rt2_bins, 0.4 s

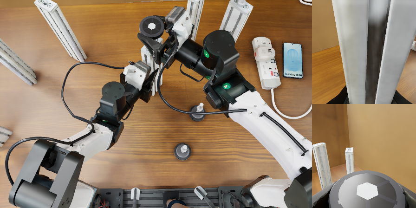R 392 49 374, 60 80 1, 80 -60 0, 57. L 381 50 177, 80 -57 -19, -58 -81 0, 30. Camera 28 32 911, 31 1 -95, -2 -100 -2

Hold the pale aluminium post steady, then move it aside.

0 124 124 128 125 127 37 137 128 129 126 129 130 128 217
